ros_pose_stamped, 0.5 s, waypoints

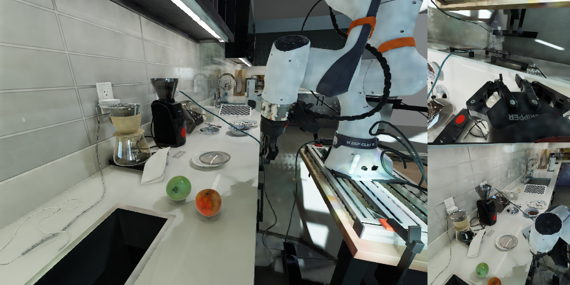R 314 151 89, 5 -35 -94, -12 93 -35, 40. Camera 358 720 340, 22 -91 -35, -97 -23 0
pose: {position: {x: 0.3136, y: 0.1508, z: 0.0893}, orientation: {x: -0.064, y: 0.982, z: -0.177, w: 0.014}}
gripper: {position: 0.0398}

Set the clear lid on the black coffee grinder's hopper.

pose: {position: {x: 0.3495, y: 0.0754, z: 0.0802}, orientation: {x: -0.254, y: 0.885, z: -0.372, w: 0.119}}
gripper: {position: 0.0395}
